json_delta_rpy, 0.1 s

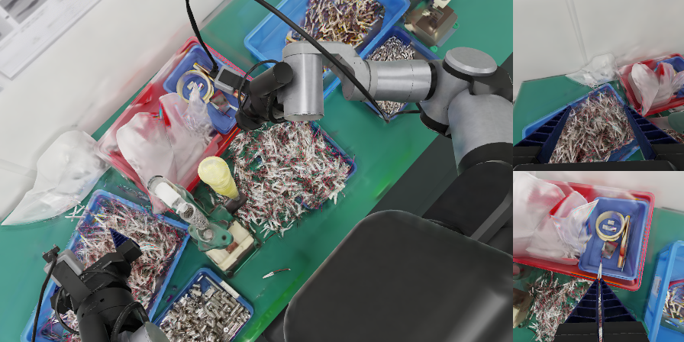R 431 -199 110, 43 19 -88, 31 -95 -6, 6. L 431 220 216, 78 -12 -61, -17 -99 -2, 103. Camera 197 8 1007, 13 -14 -98, -74 -67 0

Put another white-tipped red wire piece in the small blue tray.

{"right": {"position": {"x": 13.7, "y": -0.8, "z": -2.2}, "rotation": {"roll": 0.0, "pitch": -0.1, "yaw": -1.9}, "grip": 0.00}}
